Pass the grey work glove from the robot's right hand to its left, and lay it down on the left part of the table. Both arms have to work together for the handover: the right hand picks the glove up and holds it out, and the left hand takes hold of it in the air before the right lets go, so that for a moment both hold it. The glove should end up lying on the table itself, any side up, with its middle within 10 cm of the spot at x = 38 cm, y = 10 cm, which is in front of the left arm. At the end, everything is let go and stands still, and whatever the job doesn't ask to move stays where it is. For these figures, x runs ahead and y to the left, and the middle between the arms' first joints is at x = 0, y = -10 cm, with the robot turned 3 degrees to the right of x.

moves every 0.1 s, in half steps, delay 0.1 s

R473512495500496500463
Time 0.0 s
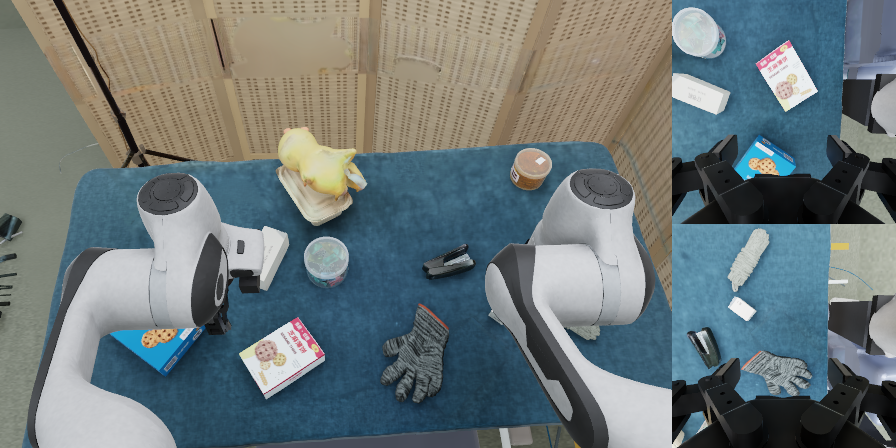C561 R579720334502600496502496400085e580632219 L455720336502600499503499400085e455632218

R445524489501490501463
R421538484501486501464
R431536482501490501479
R429544477500490503494
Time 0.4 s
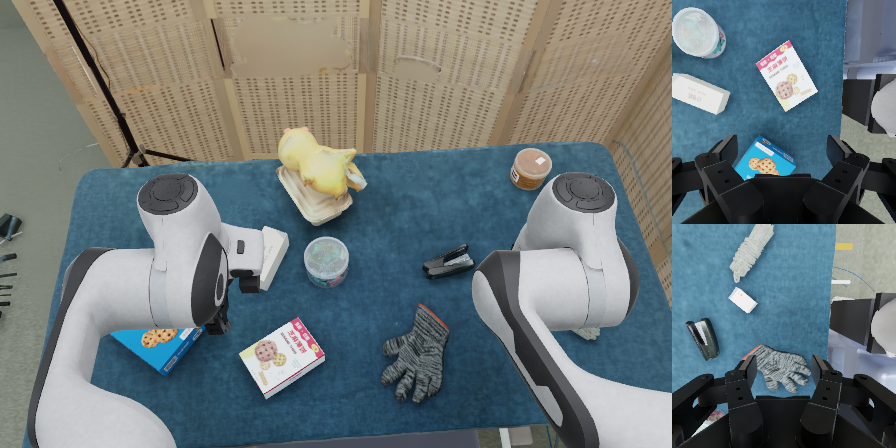C561 R572723334503600496508496400048e580632219 L455720336502600499503499400085e455632218

R426548478500492503500
R419552477502490504500
R435544480500494503500
R435548480500492503500
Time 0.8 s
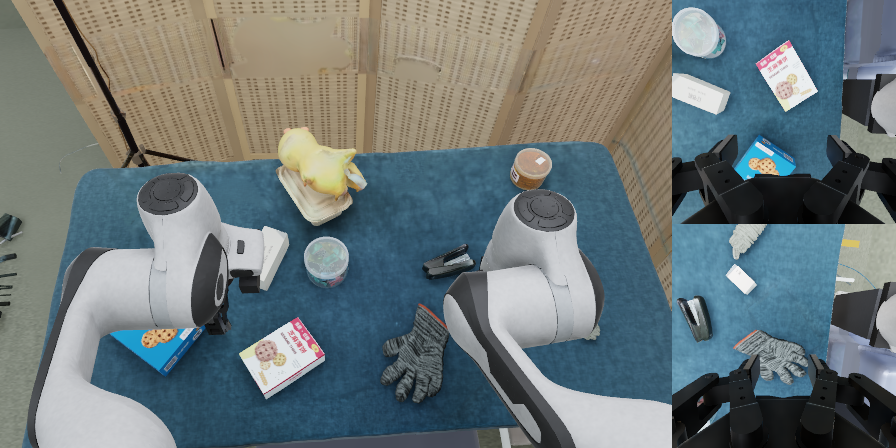C561 R562728331503600498514497401048e581632219 L455720336502600499503499400085e455632218

R432554480500492503500
R421562481500490503500
R438554483499492501500
R437562484496492502500
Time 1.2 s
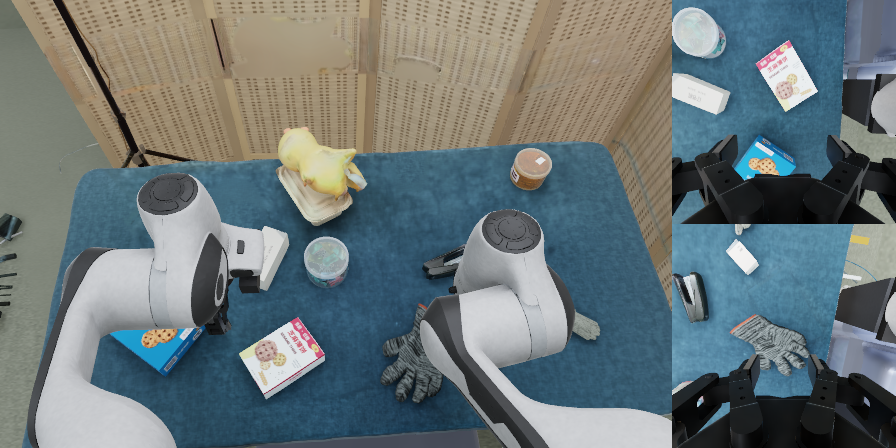C561 R553733329502600500521500402048e582632220 L455720336502600499503499400085e455632218

R435568486496492502500
R428576485495490503500
R441566485496494502500
R442572484496492502500
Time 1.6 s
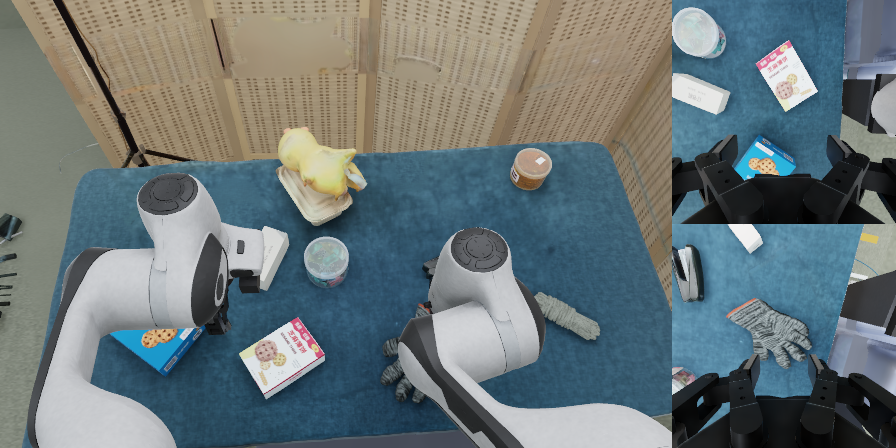C561 R545740328502600501526500403048e582630224 L455720336502600499503499400085e455632218

R441576485496492502500
R435584483496490502500
R448570483495494503500
R449578482495494503500
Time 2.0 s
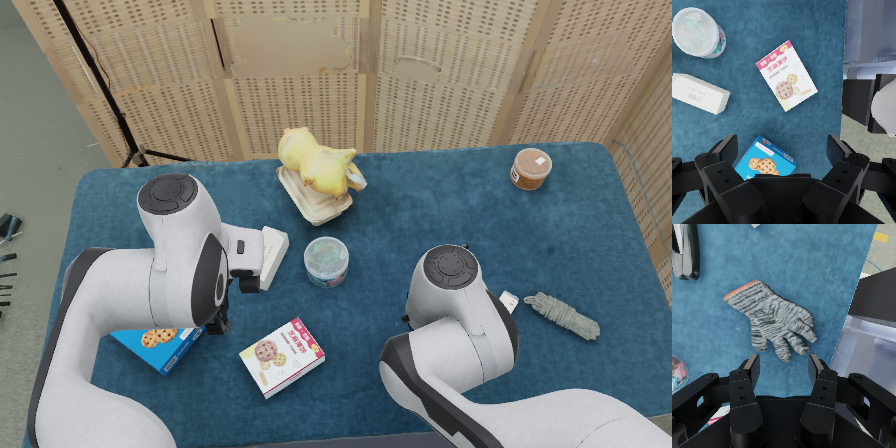C561 R537749326502600502533501406048e580627232 L455720336502600499503499400085e455632218

R449582485495492503500
R448588483496490502500
R455578482494492500500
R461574481494494500500
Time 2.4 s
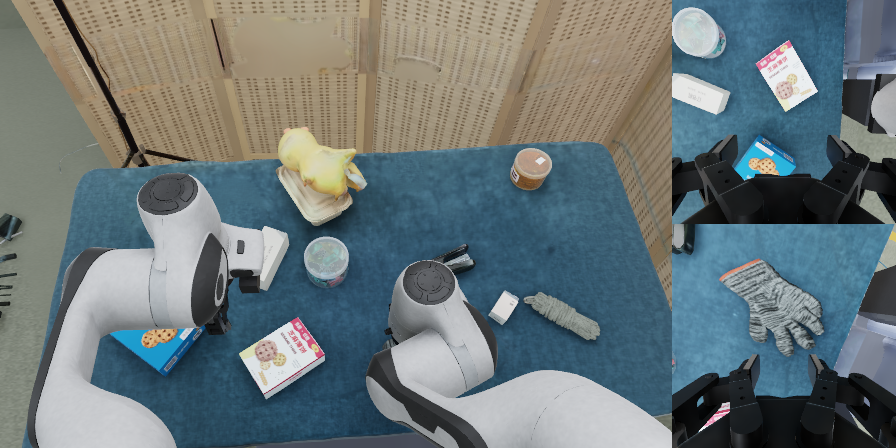C561 R531758325501600502538501408048e577626241 L455720336502600499503499400085e455632218

R467566486494496500500
R471558490496496502500
R475552492
R478546491497498500500
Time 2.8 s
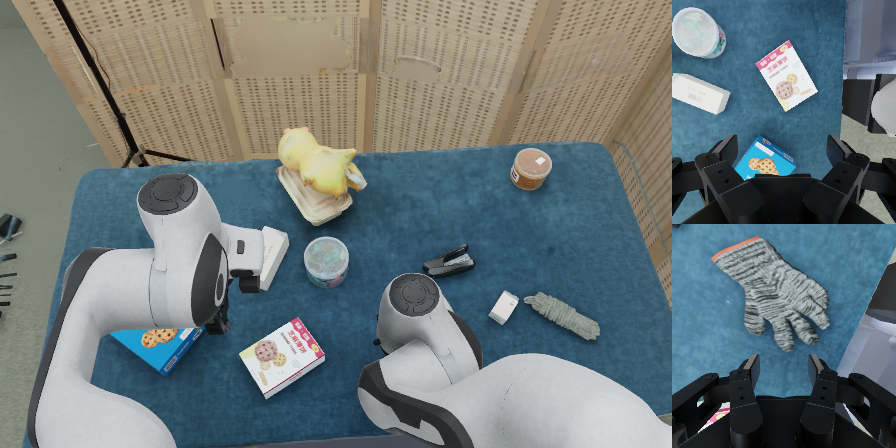C561 R527765324500600501541501409048e573625249 L455720336502600499503499400085e455632218

R480540493
R483536493497498500500
R484534494499496499500
R486532495
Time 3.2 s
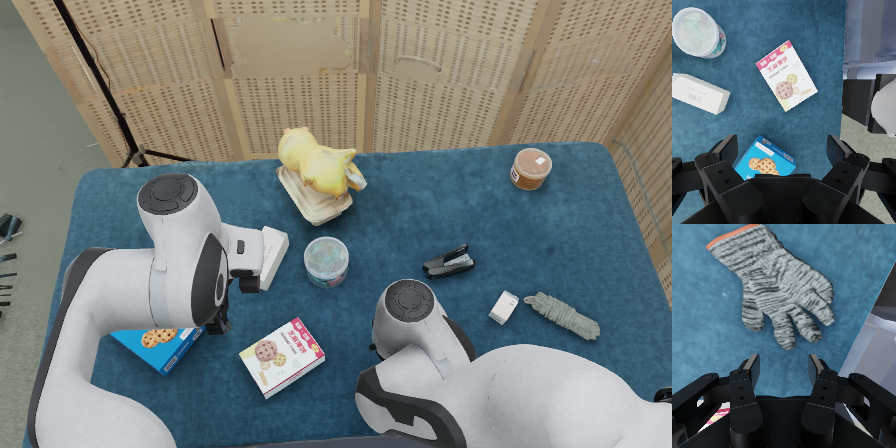C561 R525769323499600501542501409048e571625254 L455720336502600499503499400085e455632218

R484534494
R486528495
R490524496
R491518498
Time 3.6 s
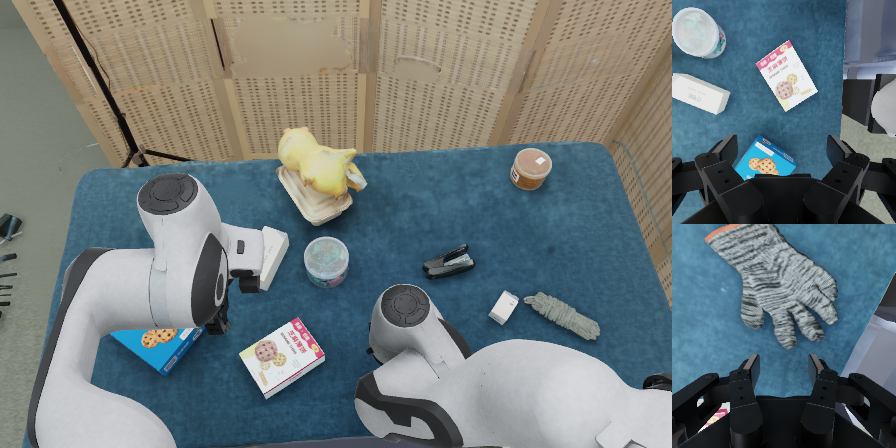C561 R524771323499600501544502410048e570625257 L455720336502600499503499400085e455632218

R492516501
R492514501
R492514501
R493514499
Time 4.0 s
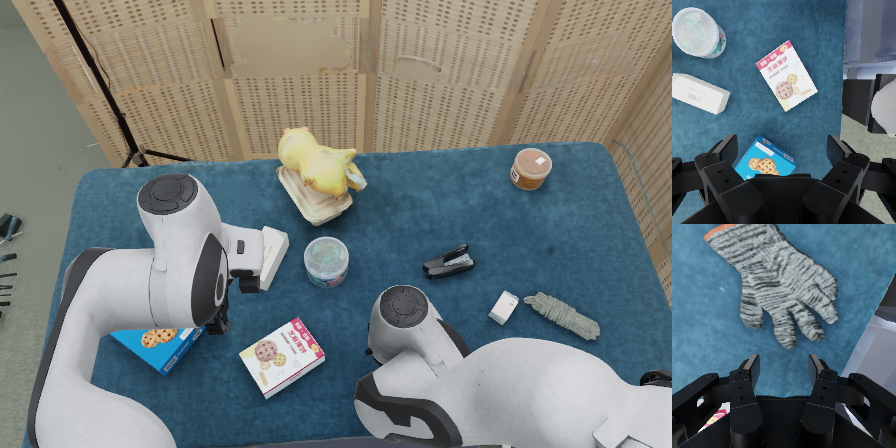C561 R524772323500600501544501410048e570625258 L455720336502600499503499400085e455632218

R496512499
R499508501
hold
R503498503
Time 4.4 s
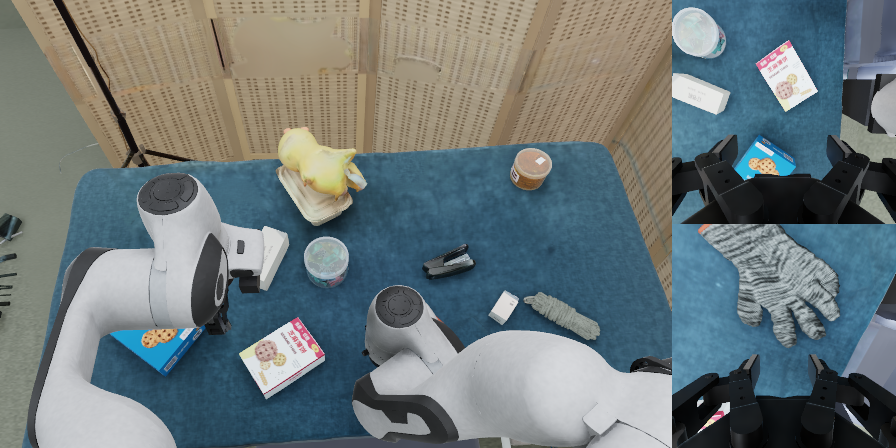C561 R523774322500600500543500410048e569626261 L455720336502600499503499400085e455632218

R503496503
R504494501
R503496500
R503496500
R503496500
R503496500
R503496500
R503496500
R501522499500496500500
R500546500
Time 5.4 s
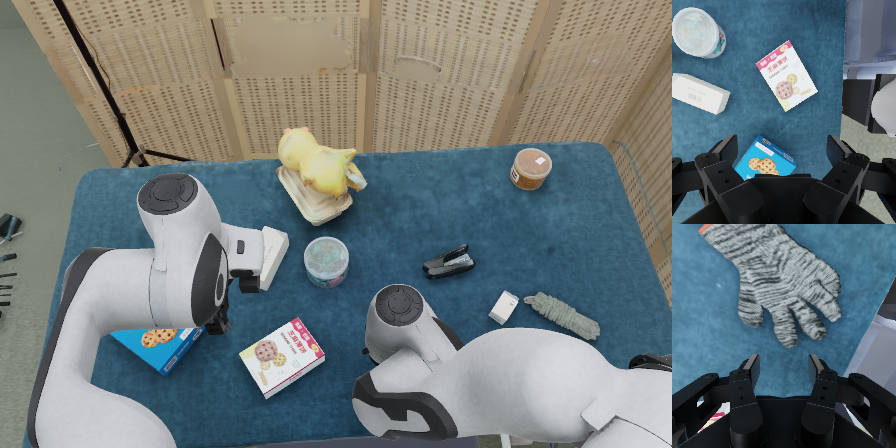C561 R523774323500600500543500410048e569626262 L455720336502600499503499400085e455632218

R501548499
R499564492496498502500
R498568490
R497558492
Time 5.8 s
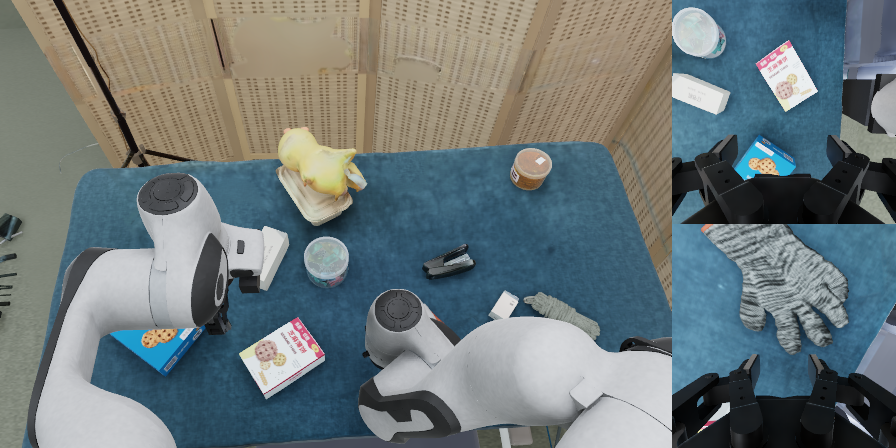C561 R523779324501600502546502411048e567627268 L455720336502600499503499400085e455632218

R497556495
R499550499
R499544501
R496536502
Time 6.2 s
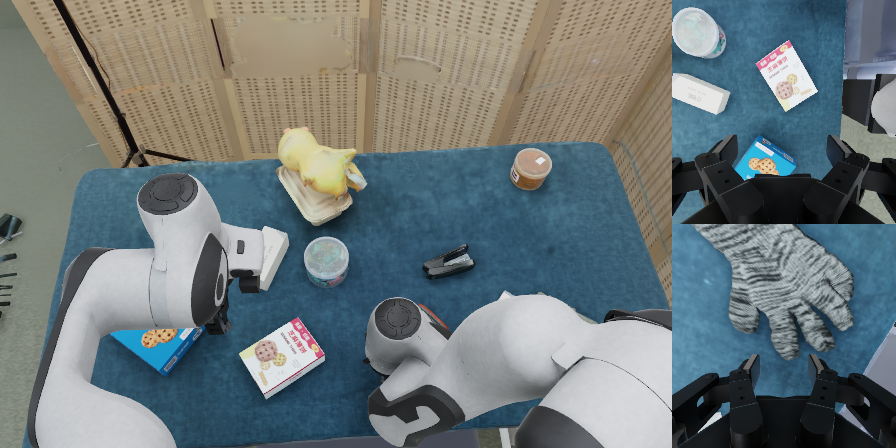C561 R524785323500600501547501411048e566629275 L455720336502600499503499400085e455632218

R492532501
R490532499
R490532499
R490534499
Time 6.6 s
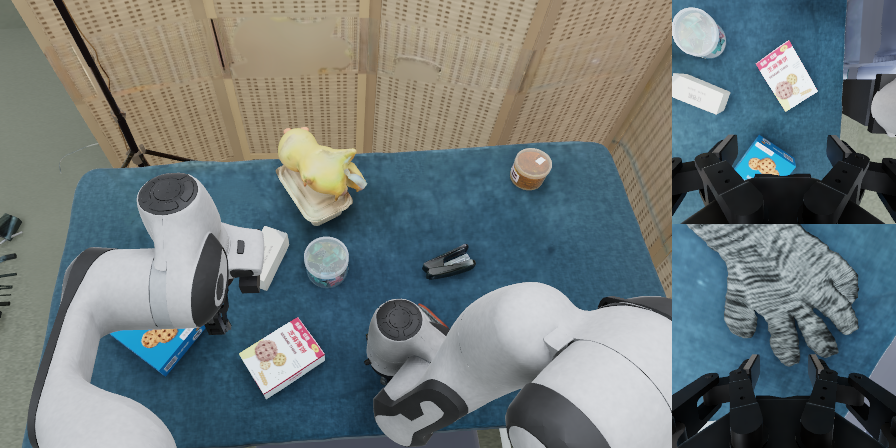C561 R524787323500600501546501411048e565630279 L455720336502600499503499400085e455632218

R493536499
R492532501
R494526500
R494520500
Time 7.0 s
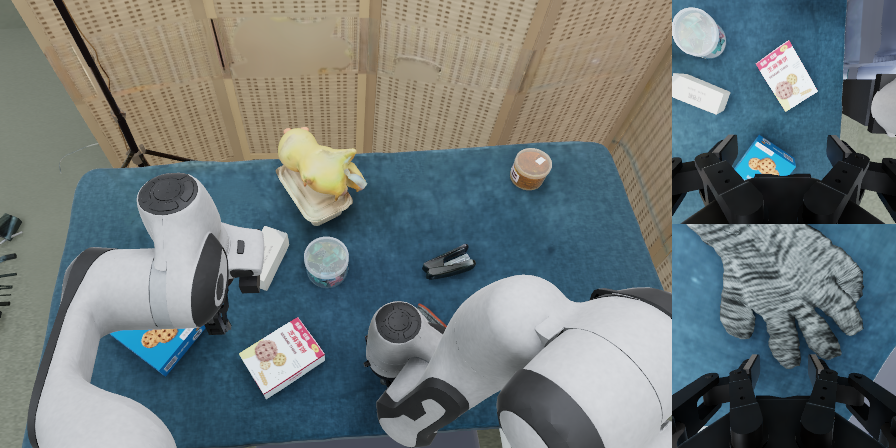C561 R524790323500600501546501411048e564631282 L455720336502600499503499400085e455632218

R494516500
R494516500
R494516500
R494514500
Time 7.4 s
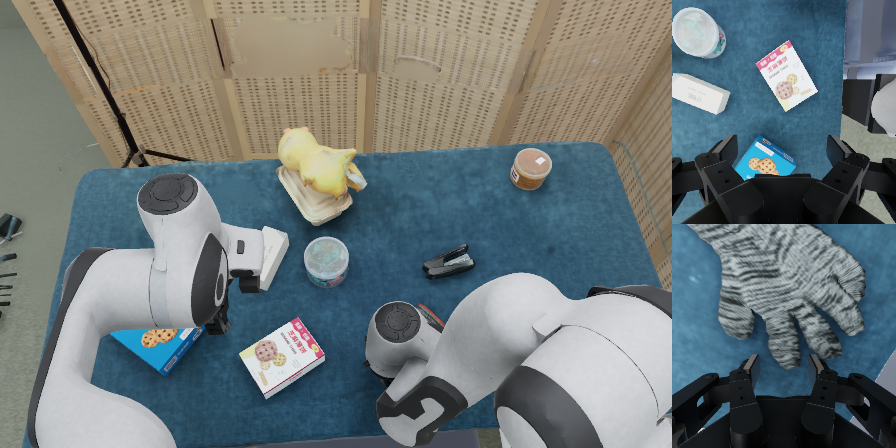C561 R523790323500600501546501411048e564632283 L455720336502600499503499400085e455632218

R497512500
R499510499
R500504500
hold
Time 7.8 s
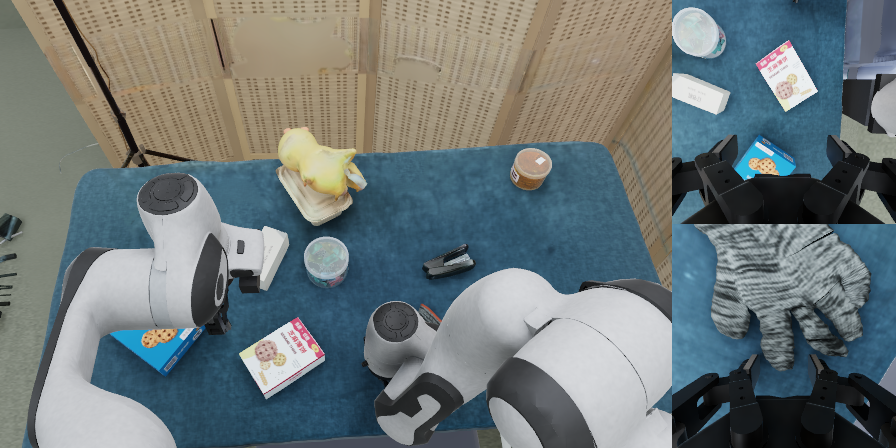C561 R523792323500600499546500411048e563633285 L455720336502600499503499400085e455632218

hold
R501494501
R501494501
R501494501
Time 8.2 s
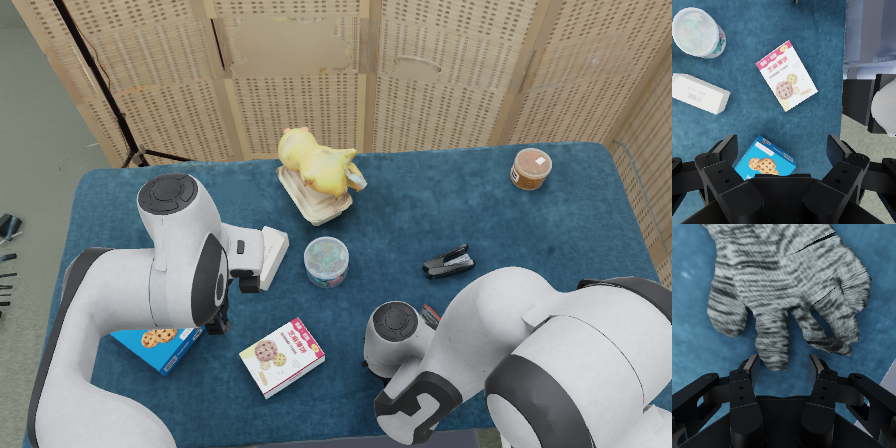C561 R523792323500600499546500411048e562633286 L455720336502600499503499400085e455632218

R501494501
R501494501
R501494501
R501494501
R503496505501498499492
R506498511501498499492
R508500515501500499492
R508502515
R506502511500500500460
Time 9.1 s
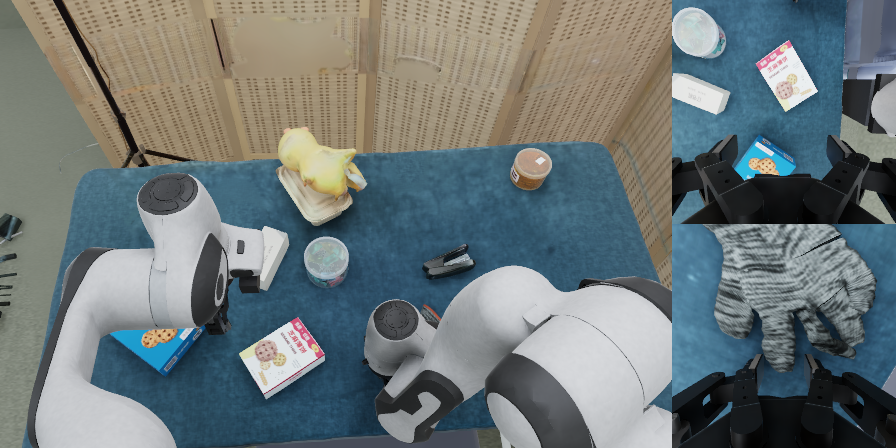C561 R523792324500600500546500411040e563633286 L455720336502600499503499400085e455632218

R503504505499500499460
R501504501499498499461
R501502501500498500475
R503502500499500499476
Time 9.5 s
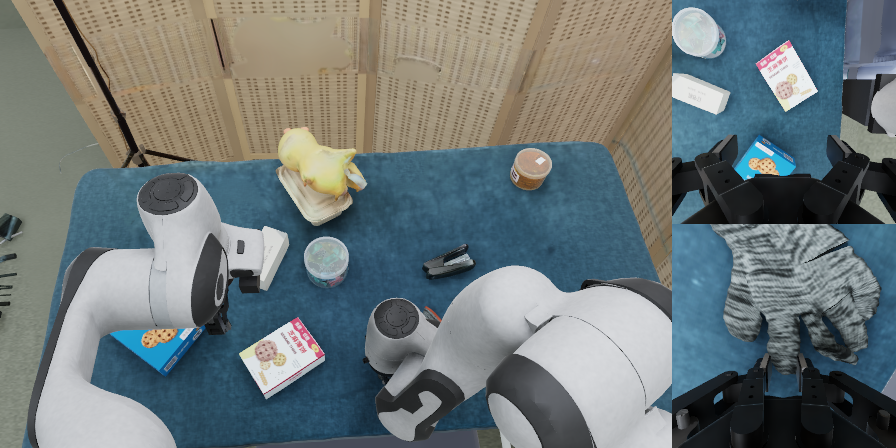C561 R523792325500600500546500411024e563633285 L455720336502600499503499400085e455632218

R503504500499500499476
R503504500499500499476
R503504500
R503504500
R503504500
R503504500
R503504500
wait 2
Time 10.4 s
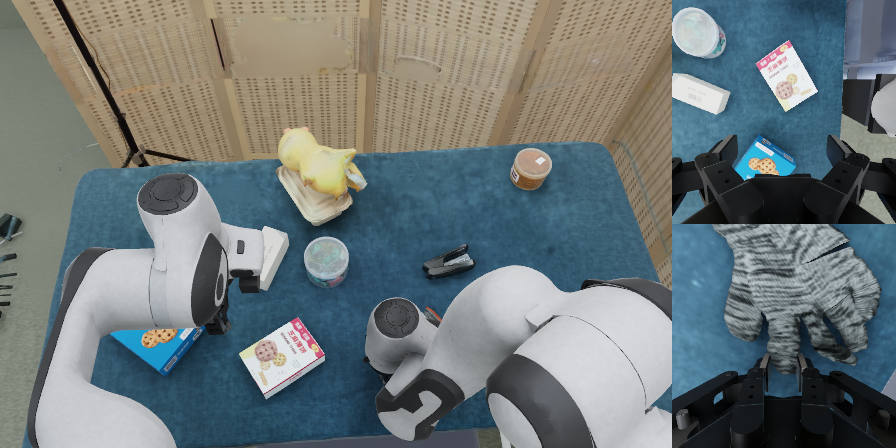C561 R524792325500600500546500411024e563633285 L455720336502600499503499400085e455632218

hold
hold
hold
R506472502 L508502509502504491475
